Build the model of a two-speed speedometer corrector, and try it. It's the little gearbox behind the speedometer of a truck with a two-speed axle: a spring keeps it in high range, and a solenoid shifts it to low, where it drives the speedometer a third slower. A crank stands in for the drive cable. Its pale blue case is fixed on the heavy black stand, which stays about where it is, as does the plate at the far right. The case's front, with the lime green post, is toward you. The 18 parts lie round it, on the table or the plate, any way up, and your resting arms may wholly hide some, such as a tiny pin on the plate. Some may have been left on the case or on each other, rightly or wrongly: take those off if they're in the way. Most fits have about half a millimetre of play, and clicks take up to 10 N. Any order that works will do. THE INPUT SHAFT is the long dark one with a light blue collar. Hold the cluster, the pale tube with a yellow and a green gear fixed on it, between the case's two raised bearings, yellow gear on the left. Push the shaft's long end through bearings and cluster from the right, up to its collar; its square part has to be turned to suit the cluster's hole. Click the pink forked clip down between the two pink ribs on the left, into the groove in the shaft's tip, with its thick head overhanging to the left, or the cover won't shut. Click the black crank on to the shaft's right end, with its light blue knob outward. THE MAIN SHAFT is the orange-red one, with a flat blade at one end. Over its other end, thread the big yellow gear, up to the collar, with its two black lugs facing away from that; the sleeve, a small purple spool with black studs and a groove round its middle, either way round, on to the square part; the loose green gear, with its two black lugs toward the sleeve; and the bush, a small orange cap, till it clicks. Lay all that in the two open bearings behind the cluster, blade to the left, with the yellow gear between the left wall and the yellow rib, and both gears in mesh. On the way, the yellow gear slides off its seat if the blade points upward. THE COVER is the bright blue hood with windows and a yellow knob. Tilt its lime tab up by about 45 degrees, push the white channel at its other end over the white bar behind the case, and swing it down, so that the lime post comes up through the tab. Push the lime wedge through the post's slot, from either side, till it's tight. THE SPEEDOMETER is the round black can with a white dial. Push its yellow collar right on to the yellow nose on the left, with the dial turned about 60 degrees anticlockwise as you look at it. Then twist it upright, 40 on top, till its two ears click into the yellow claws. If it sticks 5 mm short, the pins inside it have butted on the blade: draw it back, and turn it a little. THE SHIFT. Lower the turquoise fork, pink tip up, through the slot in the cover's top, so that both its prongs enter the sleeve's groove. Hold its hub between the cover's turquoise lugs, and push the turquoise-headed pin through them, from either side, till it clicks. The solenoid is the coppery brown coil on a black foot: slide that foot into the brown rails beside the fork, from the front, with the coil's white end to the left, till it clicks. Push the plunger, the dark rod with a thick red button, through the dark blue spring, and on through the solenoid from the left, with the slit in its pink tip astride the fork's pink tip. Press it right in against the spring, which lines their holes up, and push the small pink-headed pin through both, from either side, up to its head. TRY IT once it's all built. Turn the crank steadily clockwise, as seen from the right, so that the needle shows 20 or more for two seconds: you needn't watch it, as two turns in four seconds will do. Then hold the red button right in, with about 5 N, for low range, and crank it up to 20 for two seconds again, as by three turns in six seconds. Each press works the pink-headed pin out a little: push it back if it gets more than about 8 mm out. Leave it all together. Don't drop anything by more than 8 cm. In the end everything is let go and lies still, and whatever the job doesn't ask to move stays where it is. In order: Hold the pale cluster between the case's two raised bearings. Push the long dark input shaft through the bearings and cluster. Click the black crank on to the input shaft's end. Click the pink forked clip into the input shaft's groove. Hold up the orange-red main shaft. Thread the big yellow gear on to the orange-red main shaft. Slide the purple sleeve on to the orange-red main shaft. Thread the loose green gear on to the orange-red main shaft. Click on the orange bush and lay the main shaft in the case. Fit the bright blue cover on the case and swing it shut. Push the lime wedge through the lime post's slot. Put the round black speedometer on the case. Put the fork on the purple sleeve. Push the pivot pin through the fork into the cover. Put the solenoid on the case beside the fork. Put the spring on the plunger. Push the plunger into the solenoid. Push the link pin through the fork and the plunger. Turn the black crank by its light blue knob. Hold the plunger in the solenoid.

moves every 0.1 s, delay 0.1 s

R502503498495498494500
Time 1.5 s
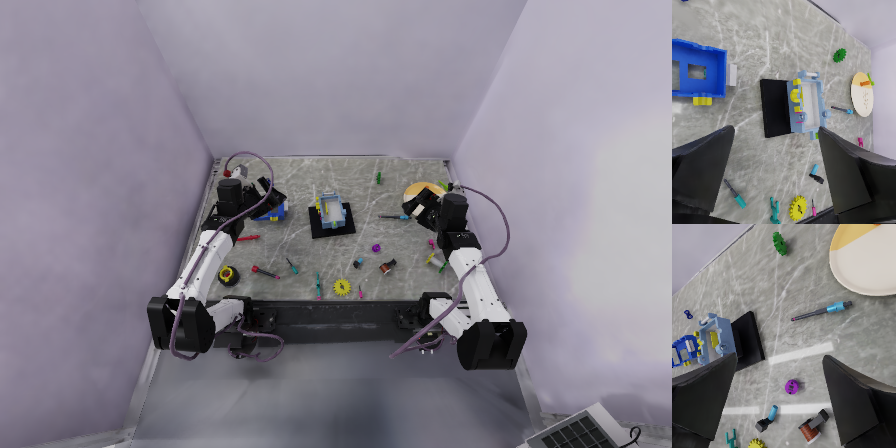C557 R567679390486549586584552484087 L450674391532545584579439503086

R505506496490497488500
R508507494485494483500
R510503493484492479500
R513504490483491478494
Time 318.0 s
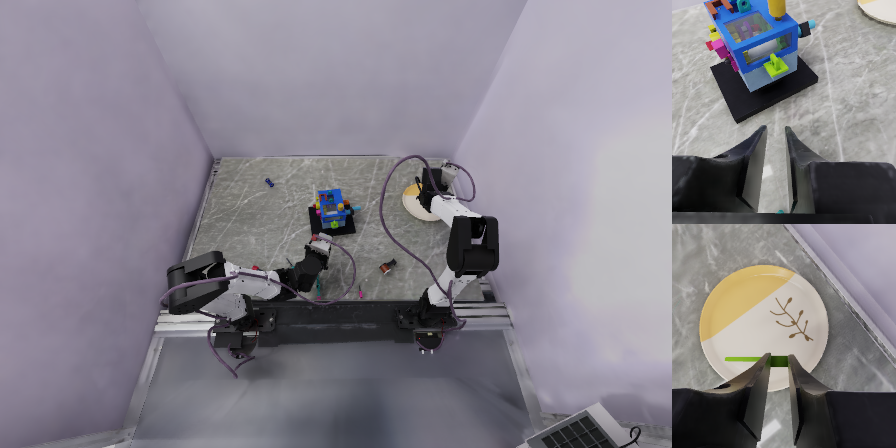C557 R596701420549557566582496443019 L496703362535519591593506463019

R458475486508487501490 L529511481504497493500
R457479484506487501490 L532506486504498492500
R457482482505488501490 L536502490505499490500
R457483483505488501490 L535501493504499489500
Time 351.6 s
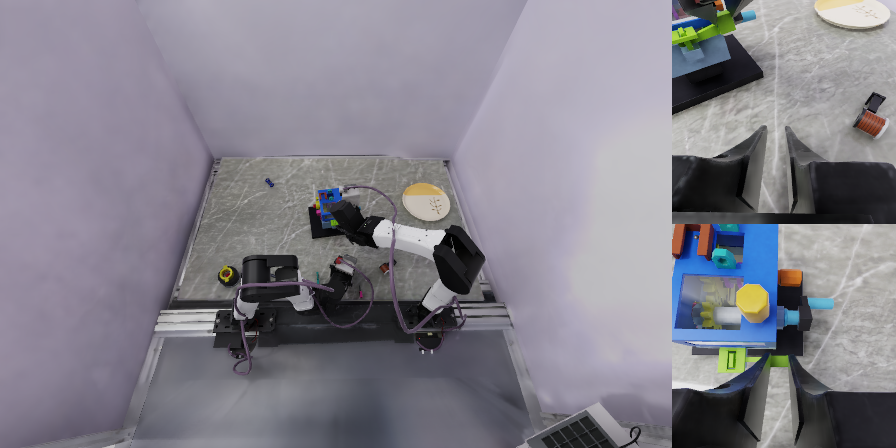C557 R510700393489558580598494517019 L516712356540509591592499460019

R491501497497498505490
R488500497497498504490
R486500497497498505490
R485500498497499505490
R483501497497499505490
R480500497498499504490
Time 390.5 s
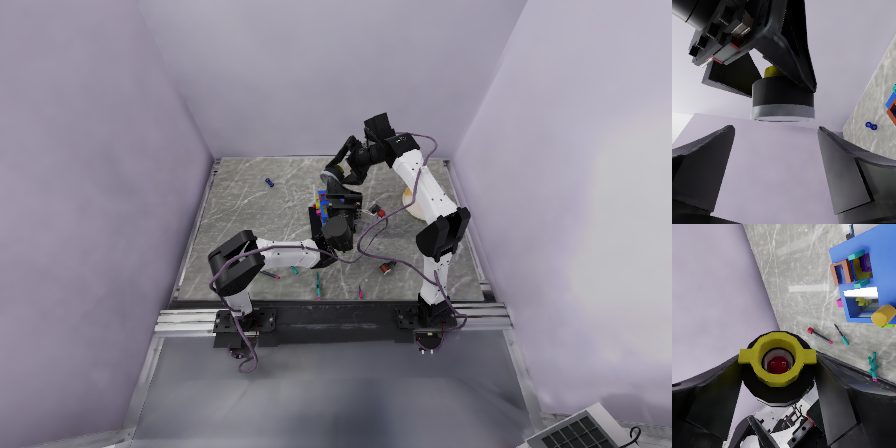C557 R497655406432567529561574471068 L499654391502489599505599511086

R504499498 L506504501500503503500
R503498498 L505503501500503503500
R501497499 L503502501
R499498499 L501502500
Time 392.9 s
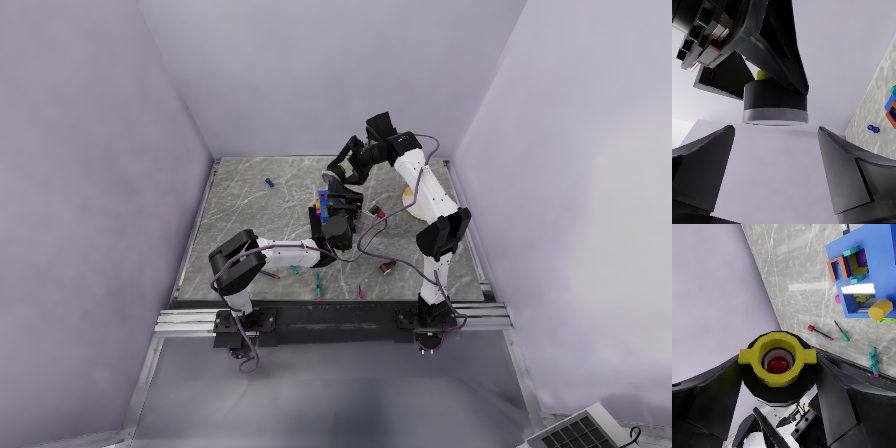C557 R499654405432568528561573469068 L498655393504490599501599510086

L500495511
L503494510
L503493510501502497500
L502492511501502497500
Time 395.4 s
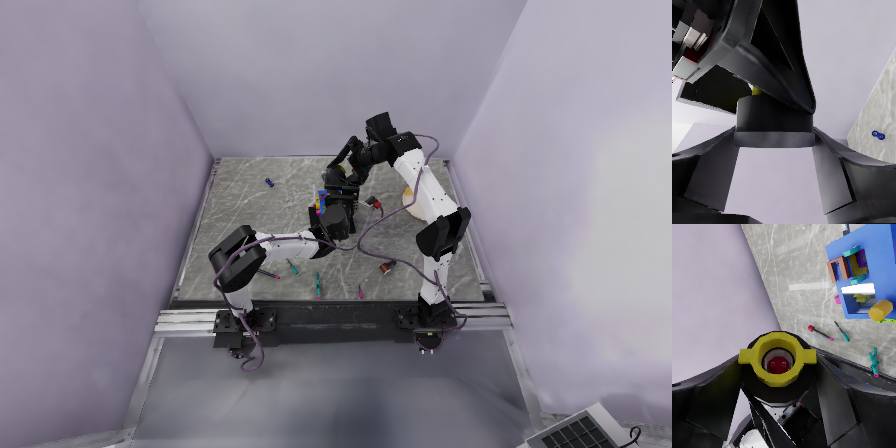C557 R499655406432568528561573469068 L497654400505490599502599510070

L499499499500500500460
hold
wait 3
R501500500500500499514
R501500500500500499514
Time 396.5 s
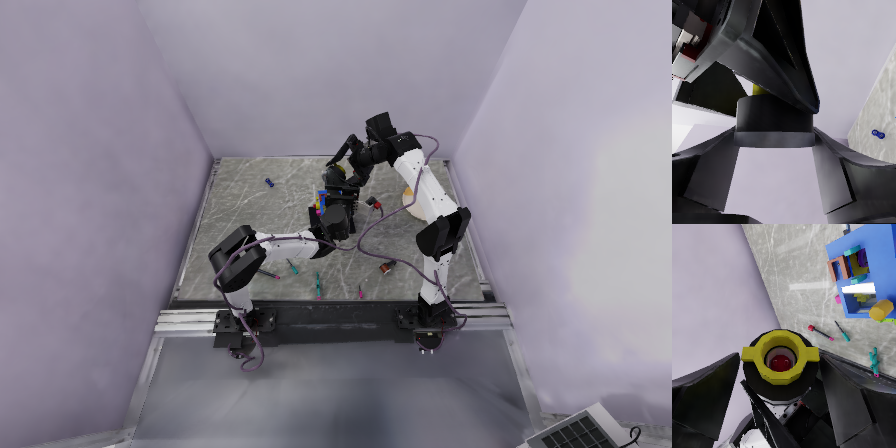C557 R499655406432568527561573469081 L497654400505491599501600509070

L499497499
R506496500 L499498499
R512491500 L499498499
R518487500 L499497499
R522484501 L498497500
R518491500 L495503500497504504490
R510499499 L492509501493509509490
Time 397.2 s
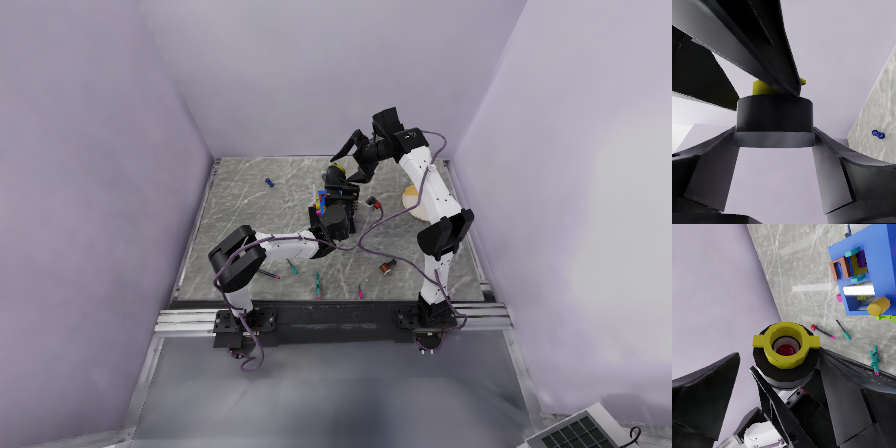C557 R503648406431566531559575470081 L497654400505490599501600510070

R504508498497498497500 L488517502488514513490
R502511498497498497500 L486524504484516515490
R501509500497499498500 L487533505480517515490
R501509500498499498500 L490542505477518515490
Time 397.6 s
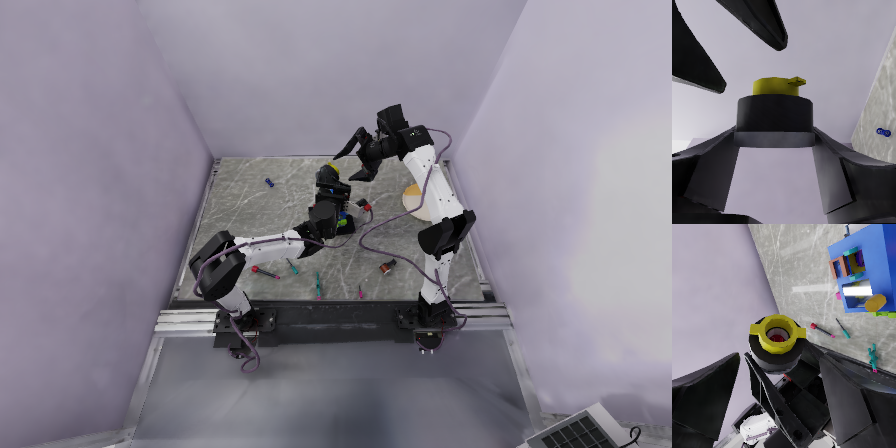C557 R504648406432567529560574469081 L489654401518502598493600499070

R510501500499499498500 L490550504473517514490
R519492499501498497500 L489553503471517512490
R524489492509495495500 L487554501470516510490
R526489485515493492500 L485552500469515507490
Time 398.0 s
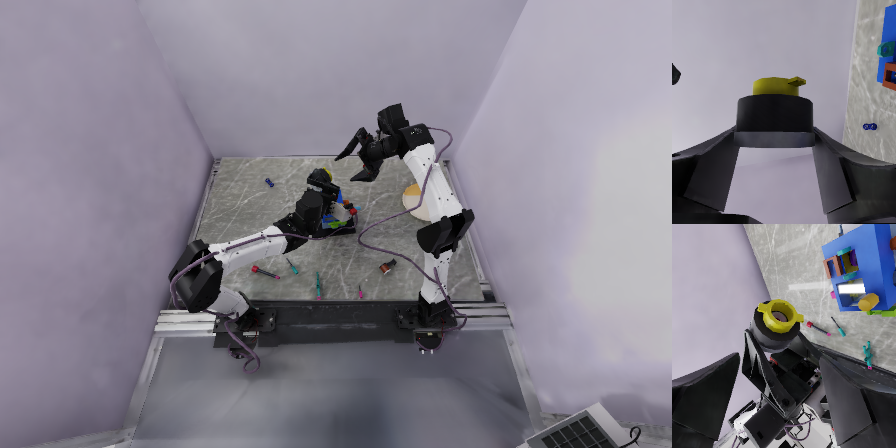C557 R508648406433568529562573472081 L483665403530526592484596478070

R520499475519490490500 L485549498469513504490
R515495471525489490500 L486544498469512502490
R510493473531489491500 L488536498470511499490
R505494478534489491500 L489529499471510496490
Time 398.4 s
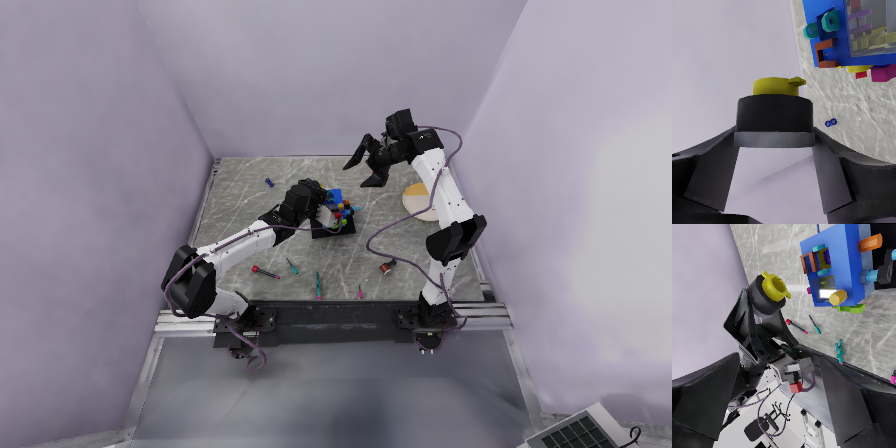C557 R514651398436571530570570486081 L476676403535549580479587456070

R497501482535489492500 L489528499472509494490
R493509485535490492500 L490532498471508494490
R490516487535492492500 L492537498469507493490
R487517489535493493500 L493540498468507493490
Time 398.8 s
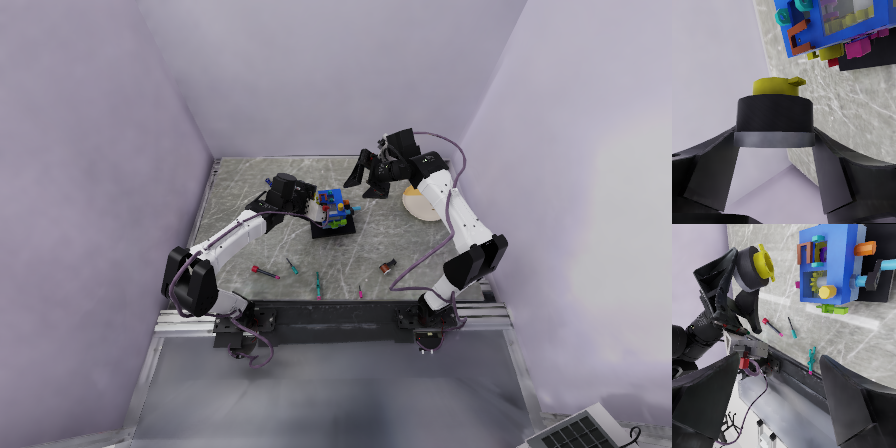C557 R512658387437568537576564513081 L470681404543562566483577438070

R483516492536494495500 L494538497469506492490
R481515495535496496500 L495534495470505491490
R485508501530498498500 L499527494475504492490
R483507503529500500500 L500524494477504492490
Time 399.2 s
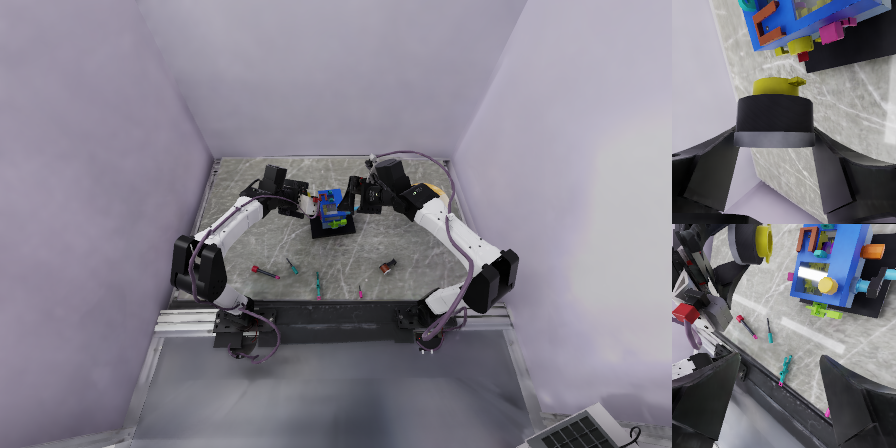C557 R507669378436563545577553536081 L465689405549572549488561422070

R482508503529500501500 L500524494478503491490
R482511500527501501500 L499523495478502491490
R479513498527500501500 L499523495478501491490
R477510501527502502500 L500522495478501491490
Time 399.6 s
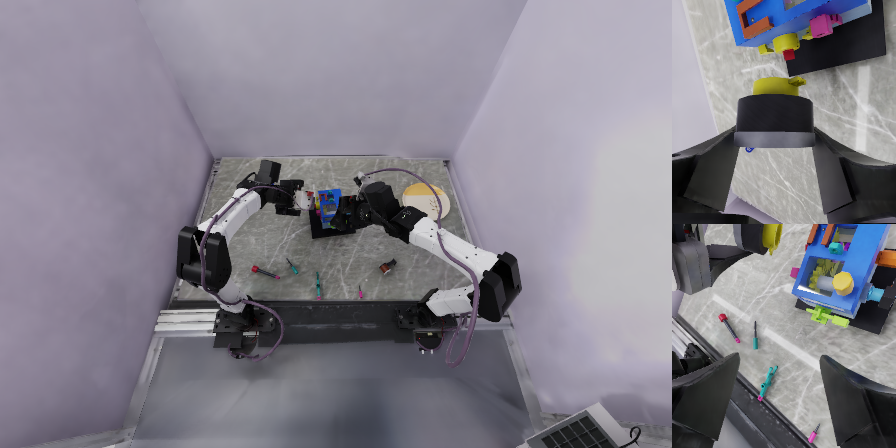C557 R500680373435556552576541551081 L463694405555575537493548413070

R477511502528502503500 L501521494478502490490
R475512502527503504500 L501521494477501489490
R474512504527503505500 L501521493477500488490
R473516506526504504500 L502520492477500488490
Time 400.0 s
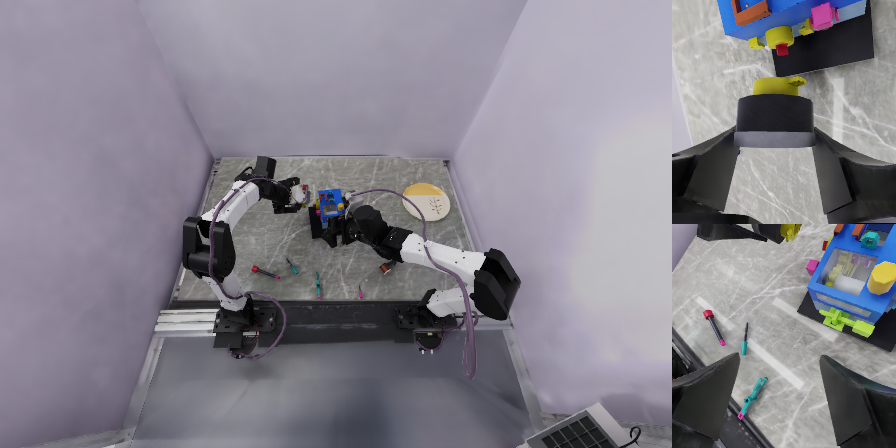C557 R494689369434547558574530560081 L461697406559575529498538407070

R481507508520505505500 L505516490481501490490
R481505509520505506500 L506514490481501490490
R480504509521505507500 L506514490480500489490
R475512506522504507500 L505515492478499487490
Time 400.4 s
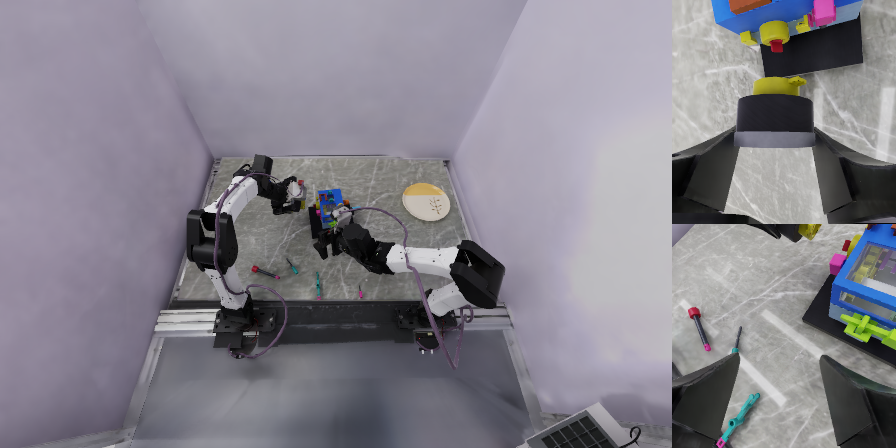C557 R487697369433538564573520565081 L461699406564573522501527404070

R482511503518504505500 L504515492481499489490
R481507505518505506500 L504515490479499488490
R480500509520506509500 L506514489479499487490
R477503508520505509500 L507512491478498486490
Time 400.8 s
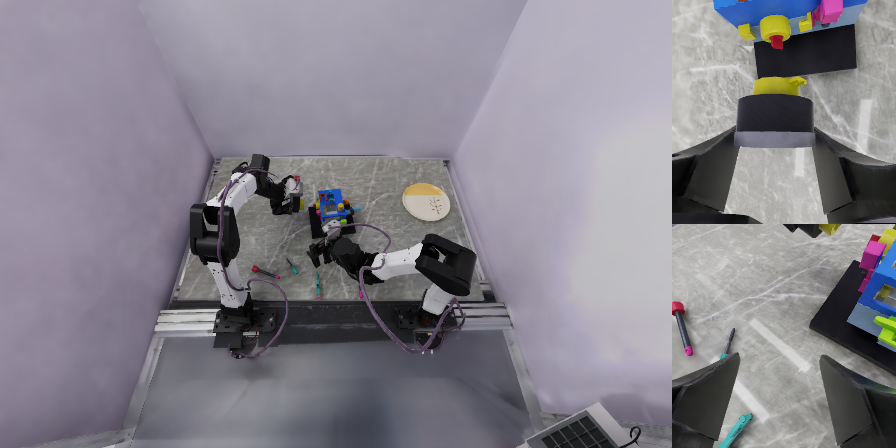C557 R480707367433530567572509568081 L460702406569570516506516401070

R479506507519505508500 L507514491477497484490
R482495509517505509500 L508513490476497484490
R483483512516506512500 L509511489477497484490
R487475511513505512500 L511509490475496482490
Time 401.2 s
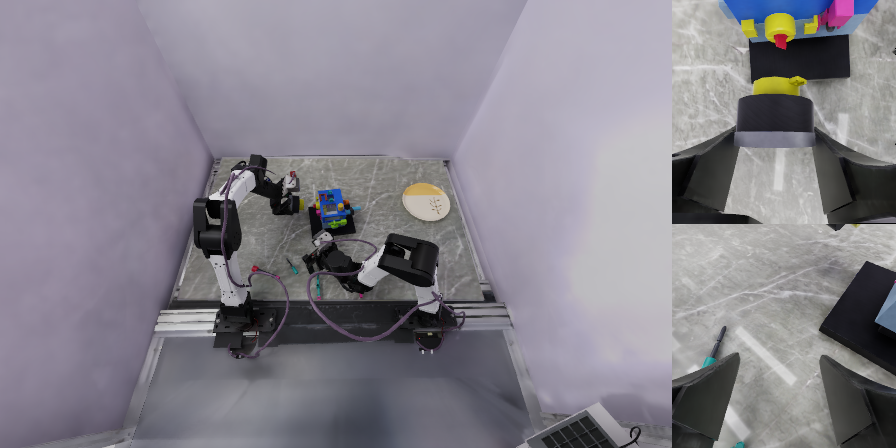C557 R475718367433524570572499569081 L460705407575565510511503401070

R492474508509505511500 L512509490473495480490
R498476505506504509500 L515507490476495481490
R499480505504504508500 L517506490479496484490
R500483503503504507500 L518503489482498486490
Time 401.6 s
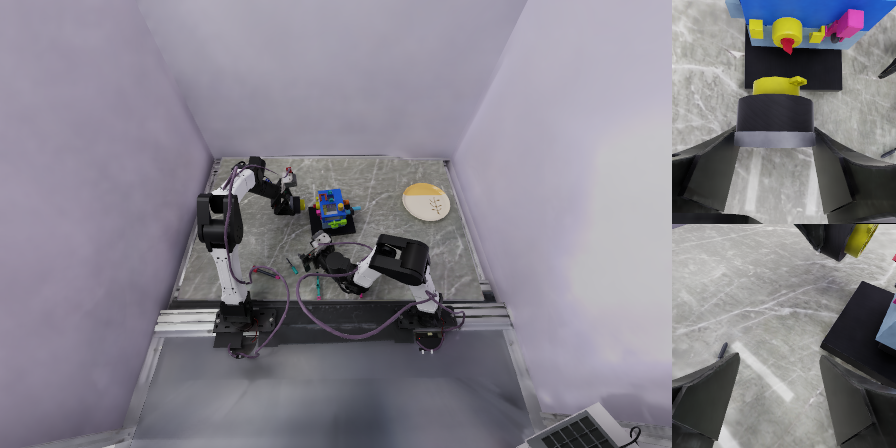C557 R473715368432517572573498569081 L461707407582557506516487402070

R500485503503504506500 L516502490486499488490
R500487502502503505500 L516504492488500490490
R500490502501502504500 L517504493489500492490
R500494501 L518505493490501493490
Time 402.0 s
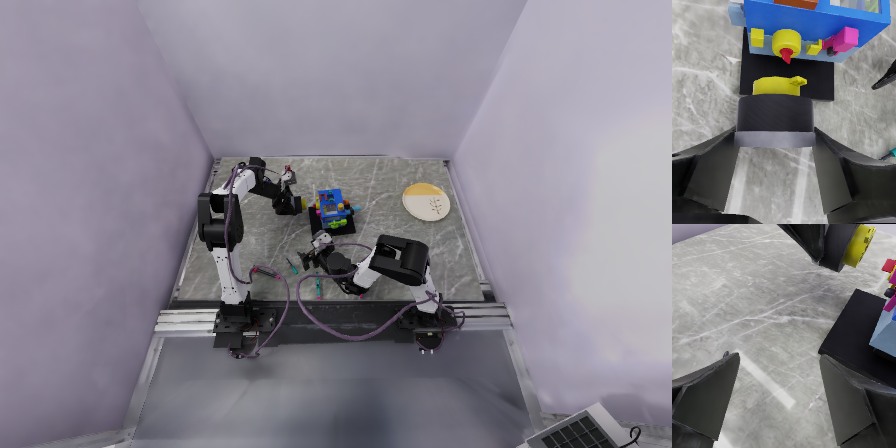C557 R473713369434513574574499567081 L463706407584554506519482403070

R500496501 L516506492490502493490
R499497500 L514506491491502493490
R499498500 L511506491491502493490
L510506491491502494490
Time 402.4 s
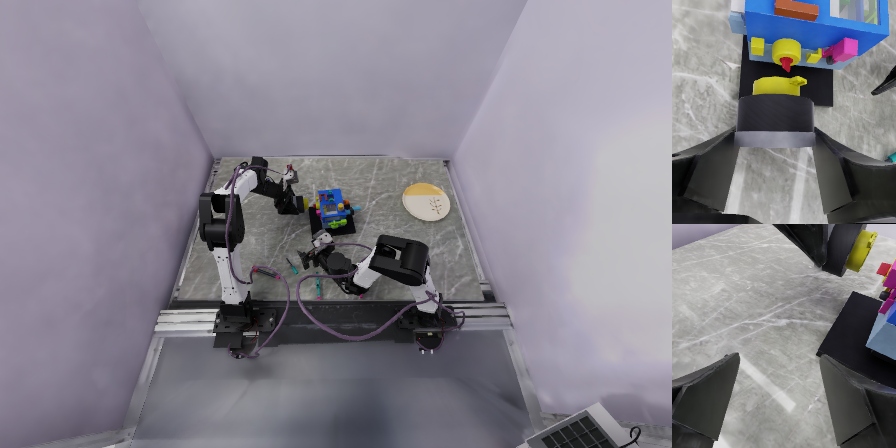C557 R473712370434512575575500566081 L465706408585553506519482403070

L509507490491502494490
L509507490491502494490
L508506491492502495490
L507502492494501496490
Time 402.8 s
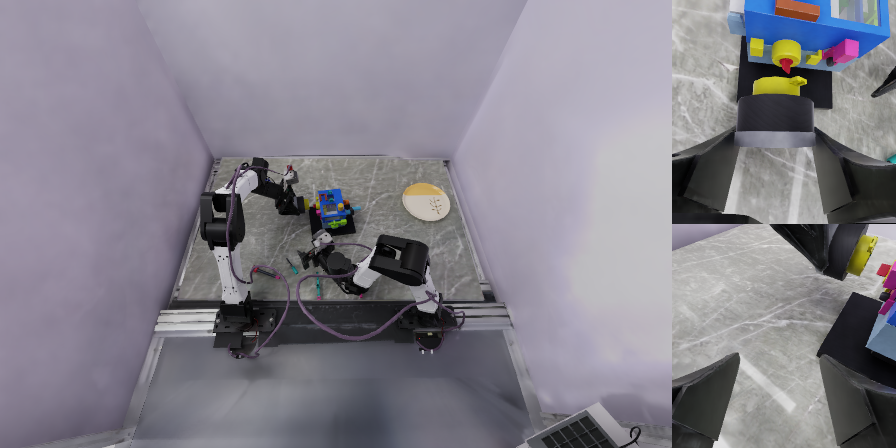C557 R473712370434512575575500566081 L466709407586550503517476404070

L504498495496501497490
L502495498
L500496499
hold
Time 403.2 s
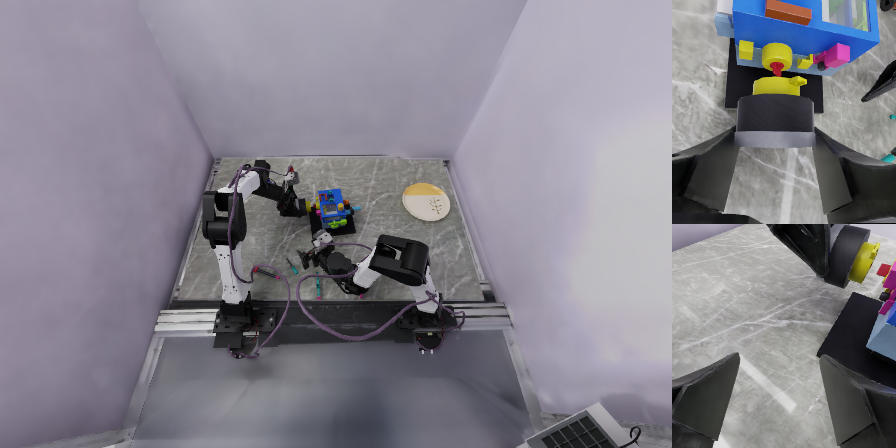C557 R473711370434511575575500566081 L468708405588548501516473405070

hold
L498501502
L499501502
L499501501
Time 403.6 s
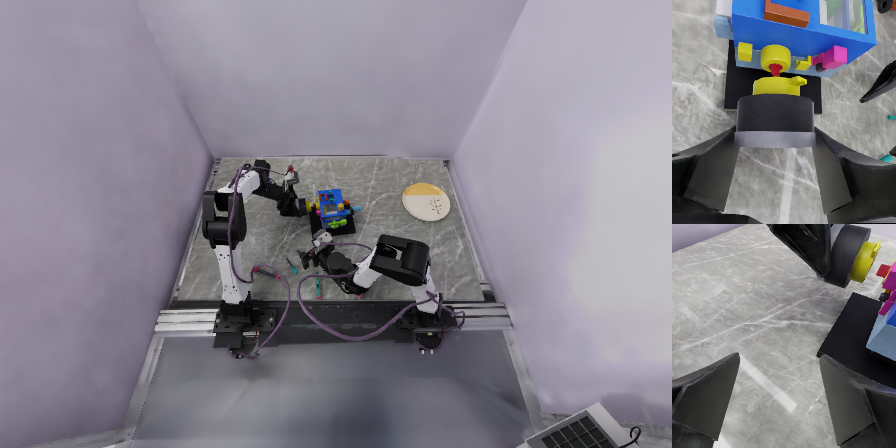C557 R473711369434512575575500566081 L468707405588548501515473405070

L499501501
L499501501
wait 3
L503501501
L506501501501500501490
L507502501
L509502502
L510502501502500502490
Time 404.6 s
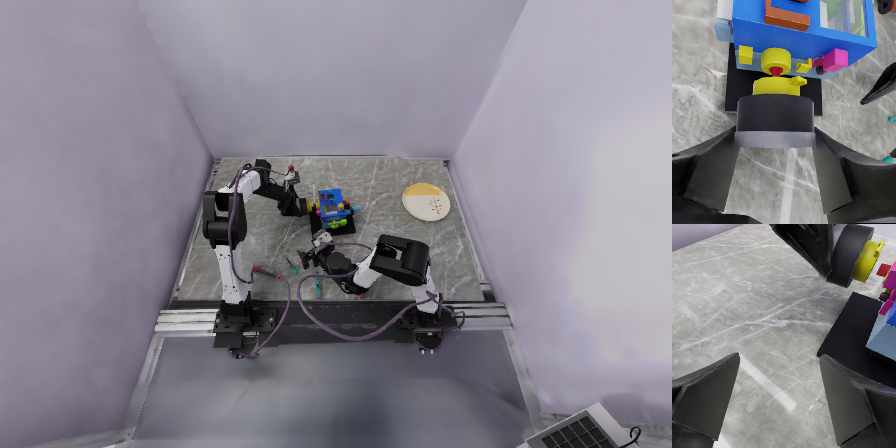C557 R473712369434512575575500566081 L469707406588548501515474405070

L508503501
L508503501
L508503500
L505504500
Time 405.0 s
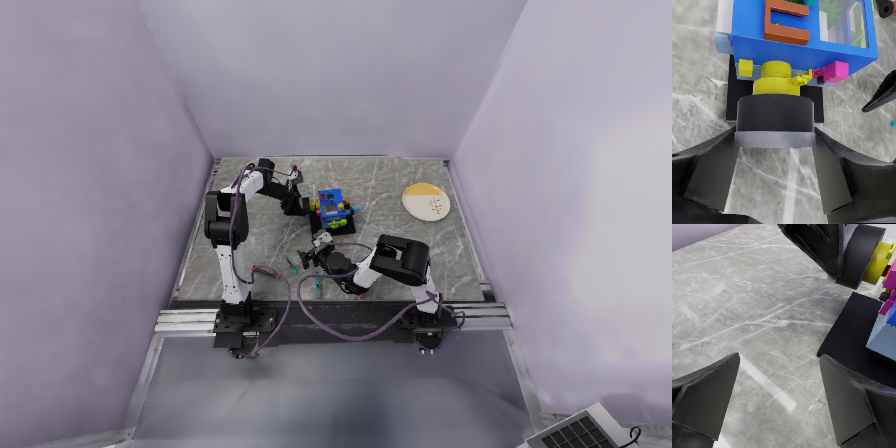C557 R473712369434512575575500566081 L472707407588547501514475404070

L503504499
L501504498
L501504498
L501504498
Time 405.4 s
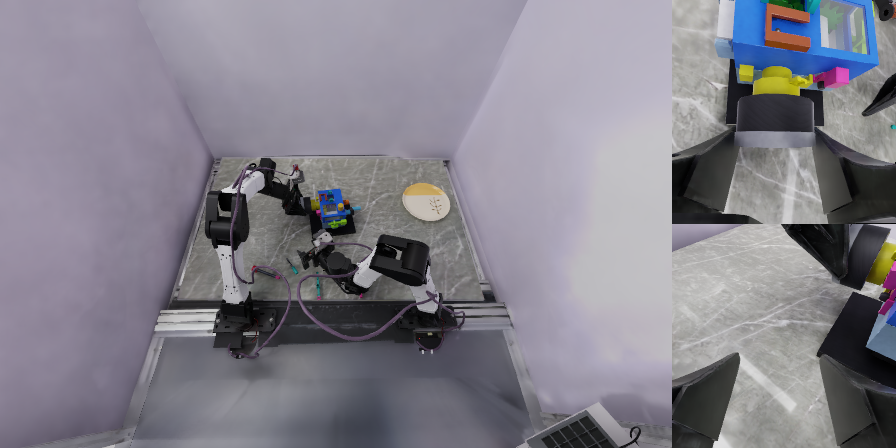C557 R473712369434512575575500566081 L472707407588547501515474405070

L501504498
L501503498
hold
hold
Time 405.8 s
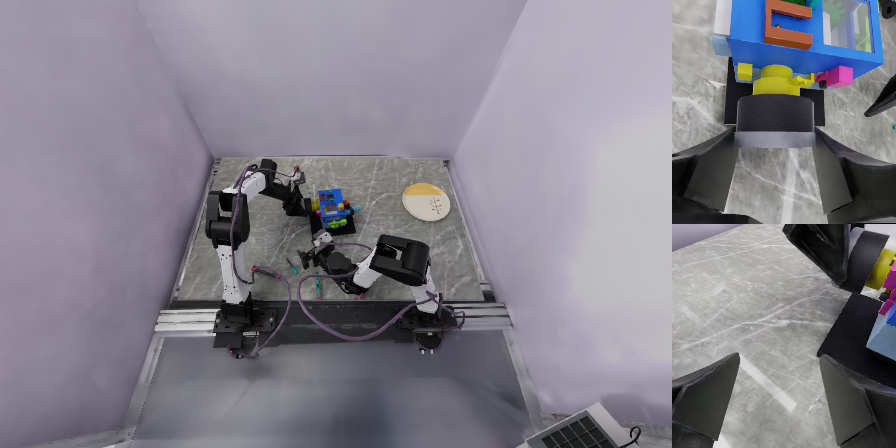C557 R473712369434512575575500566081 L473708406588548501515474405070

hold
hold
hold
hold
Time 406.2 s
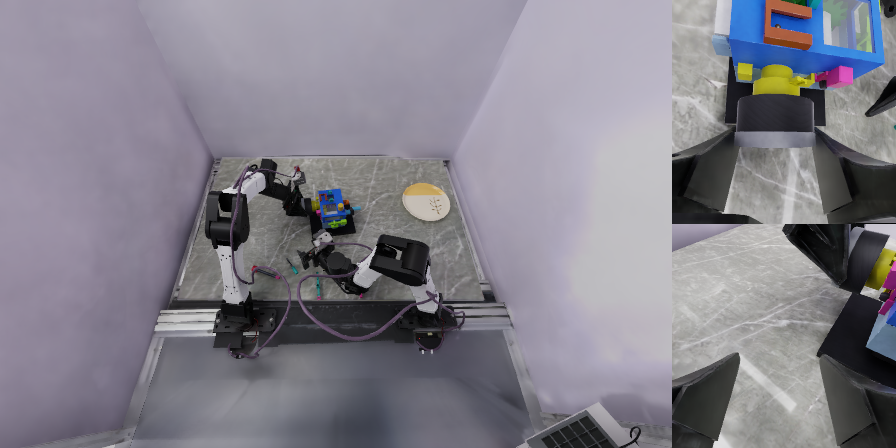C557 R473712369434512575575500566081 L473708406587549502516475404070

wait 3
L499499500
L498499500
L498499500
L498498500
L498499500
L498498500
L498498500
L498498500
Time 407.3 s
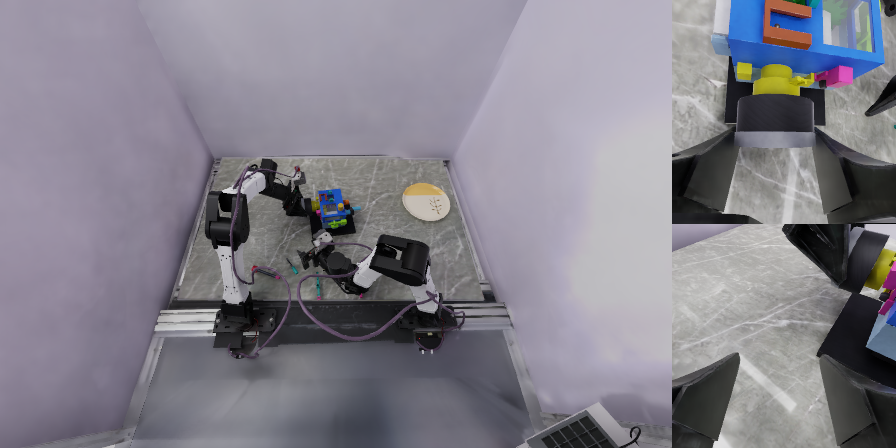C557 R473712369434512575575500566081 L473708406587549501516475405070

L499498501
L500498502
L500498501
L500498501
L500498501
L501498501
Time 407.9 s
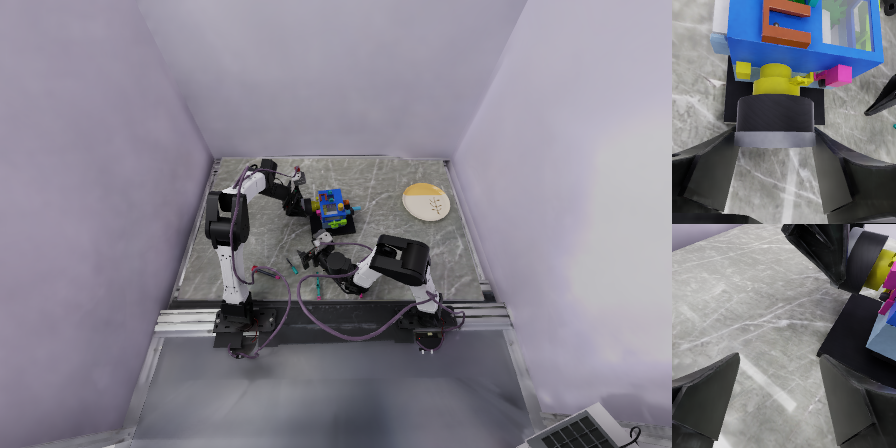C557 R473712369434512575575500566081 L473708406587550501516475405070

L501498501
L501498502
L500498502
L500498502
L501498502
L501499502
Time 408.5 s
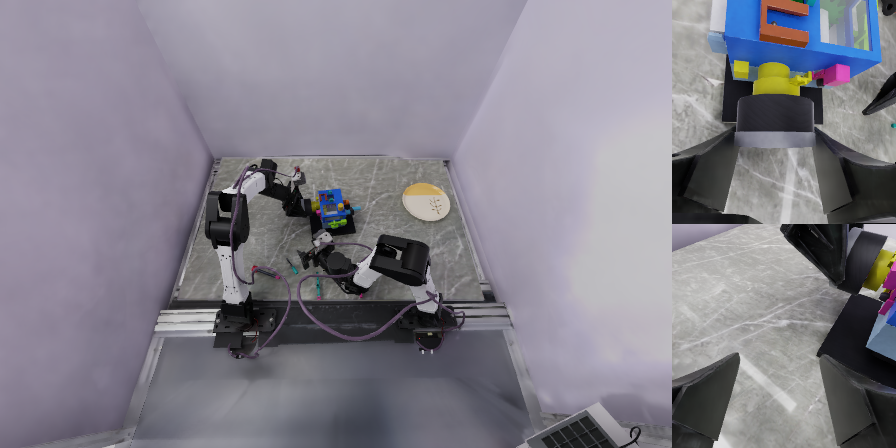C557 R473711369434512575575500566081 L473708406587550501516474405070

L501499502
L500499502
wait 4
L501500501500500499490
L501500501499500499490
L503500501
L504500501
L505502500
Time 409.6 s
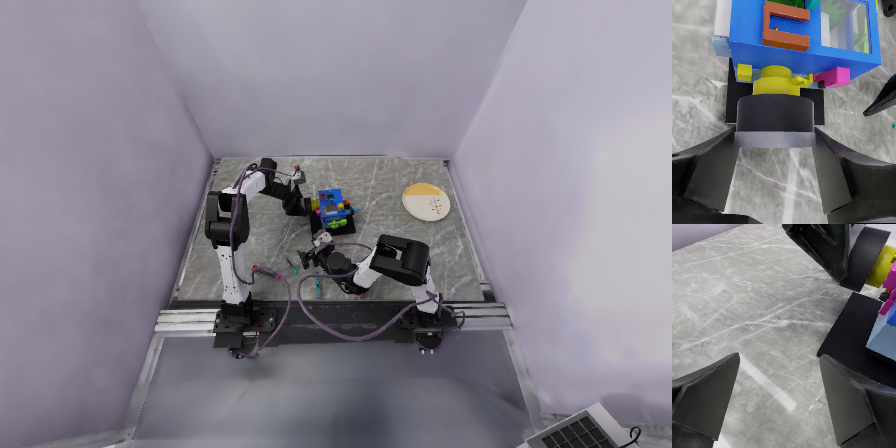C557 R473711369434512575575500566081 L473707406587550501516475404070

L505502500
L508502501
L511502501
L511502501
L514502502
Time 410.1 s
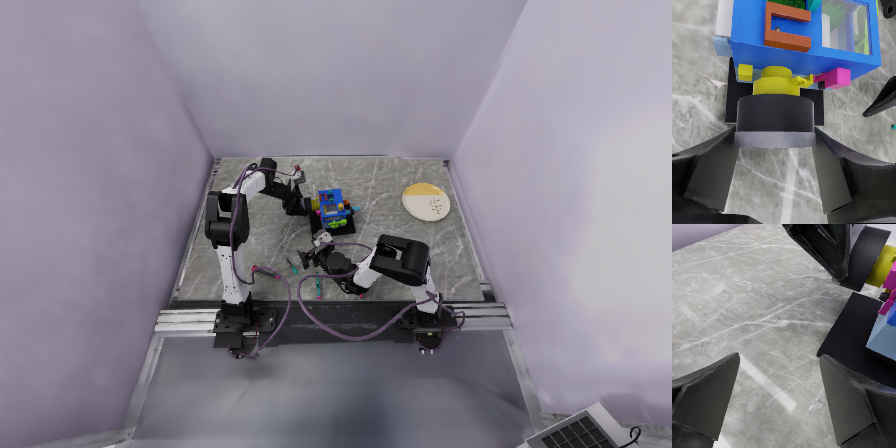C557 R473711369434512575575500566081 L473707406587550501517474405070

L516502503
L516502503
L513501503
L509501502
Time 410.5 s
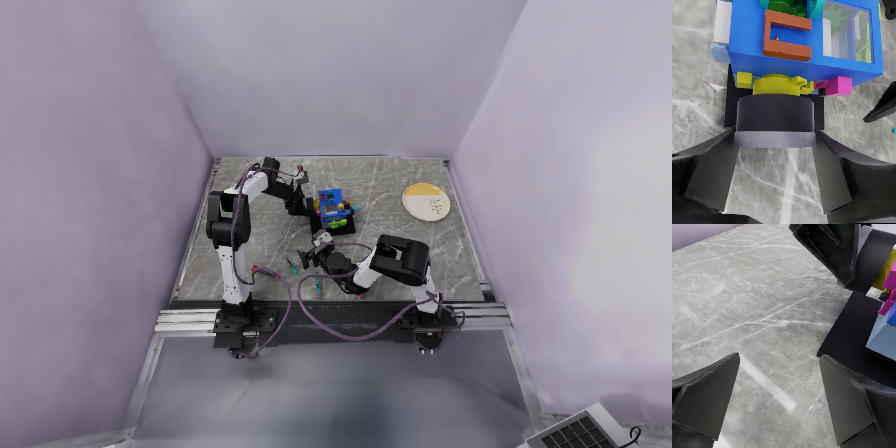C557 R473711369434512575575500566081 L475708407586551501516475405070

L507501501499500497490
L507501501499500497490
L507501501499500497490
L506501501
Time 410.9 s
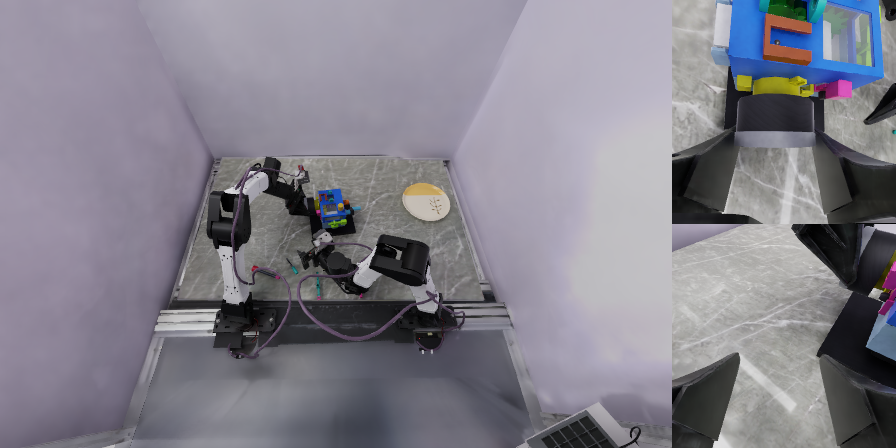C557 R473711369434512575575500566081 L476708407586551502517474405070

L506501501
L505501501
L503501501
L503501501
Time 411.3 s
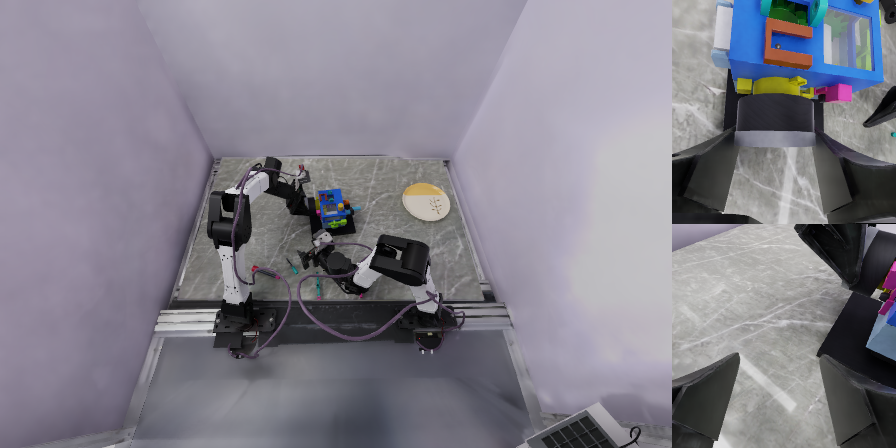C557 R473711369434512575575500566081 L476708407586551502517473405070

L503502501508501499490
L502502502516501500490
L502501502523501502490
L501500503528500505490
L501500503529500507490
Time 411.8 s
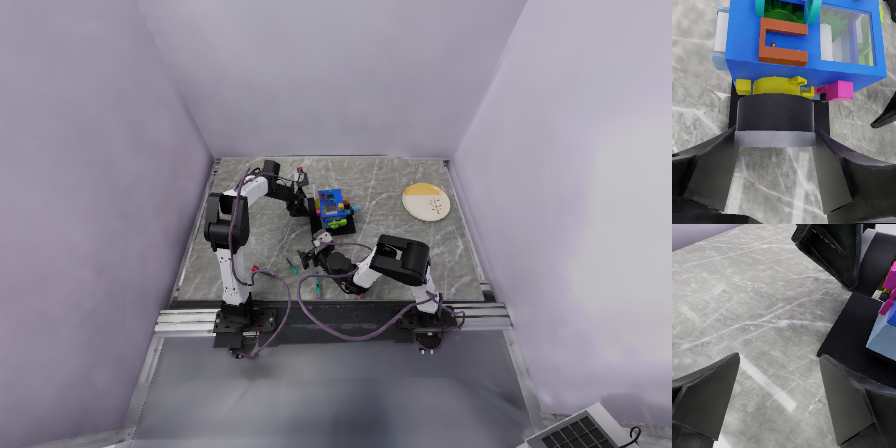C557 R473711369434512575575500566081 L476708407587547510517489402070

L501500503530500508490
L501500504530499509490
L501500504531499509490
L501499504531499509490
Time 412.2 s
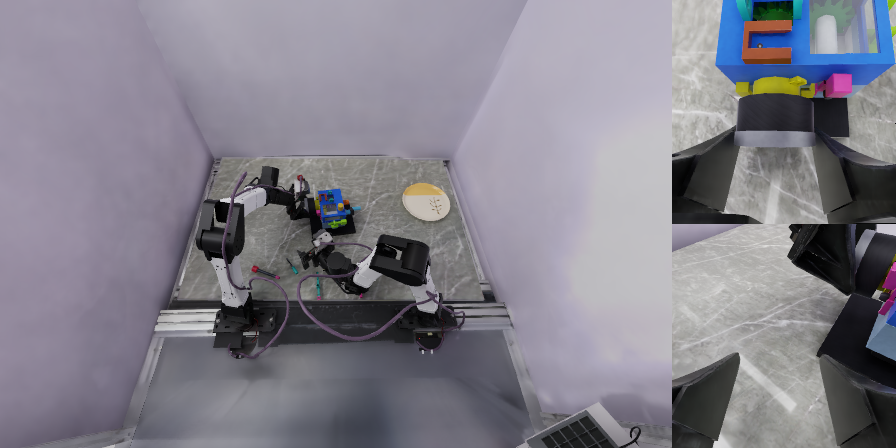C557 R473711369434512575575500566081 L476708408585547521518512402070

L501499504531499509490
L501499504531499509490
L501499504532499509490
L501499504532499508490
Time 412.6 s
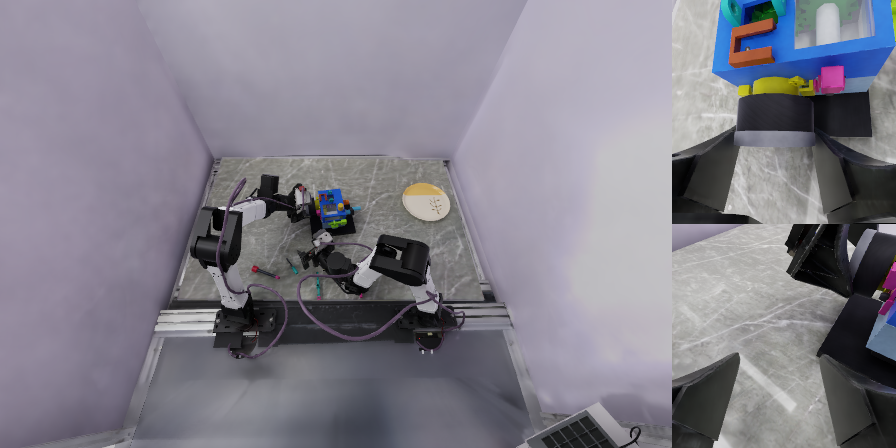C557 R473711369434512575575500566081 L476708408583544534517537409070

L501498504532499508490
L501498504531498508490
L501498504532498509490
L501498503524498508490
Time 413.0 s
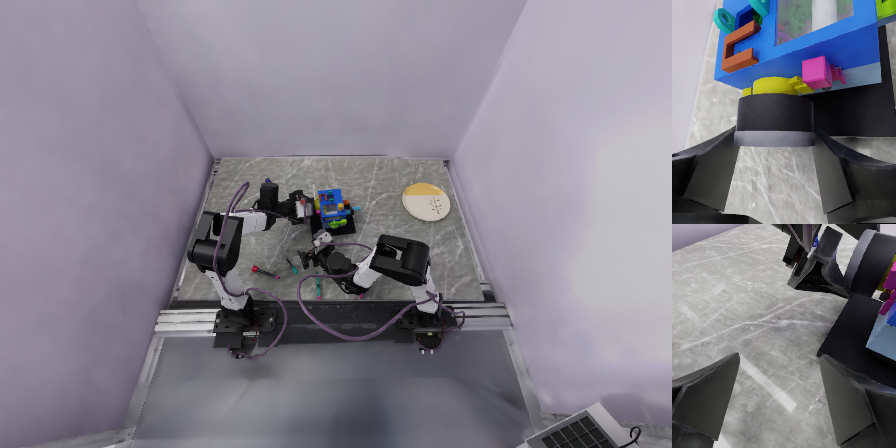C557 R473711369434512575575500566081 L476708409581538544515560422070

L501498503517498507490
L501499502510498505490
L501499502508498505490
L501499502507497504490
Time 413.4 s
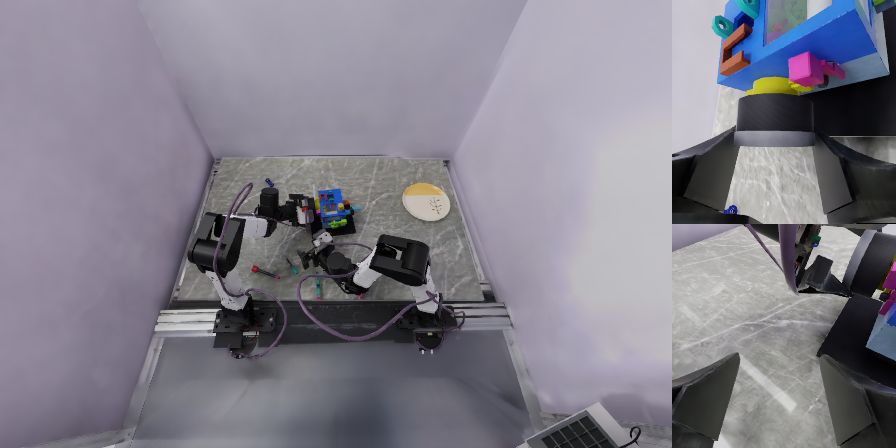C557 R473711369434512575575500566081 L476708409581535548513568428070

L501499502506498504490
L501499502506498504490
L501499502505498504490
L501499502505498504490
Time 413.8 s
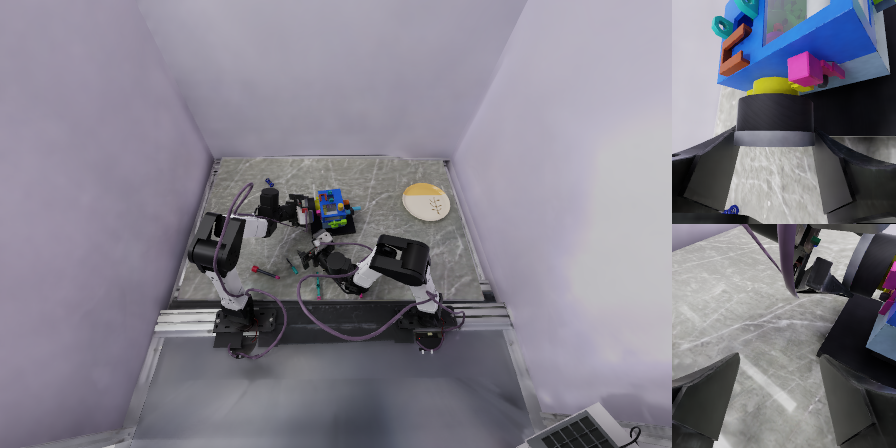C557 R473711369434512575575500566081 L476708409581535548513568428070

L500499501504498503490
L499499501503499502490
L499499501503499502516
L500499501503499502516
L500499501503499502516
L495503502502497503500
